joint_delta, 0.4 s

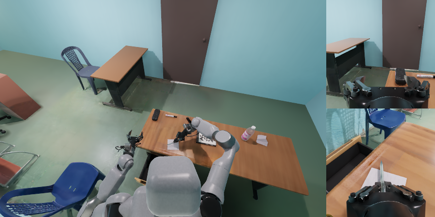R joints -143 -58 74 63 68 22 -65, 515 -92 41, -23 66 -71, 95 32 -1, 7. L joints 60 -46 -19 -131 -56 32 -35, 548 220 211, 97 -10 -23, -11 -99 0, 88. Camera -62 -17 1178, 66 1 -75, -2 -100 -3

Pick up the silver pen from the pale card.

R506487501493491493498493
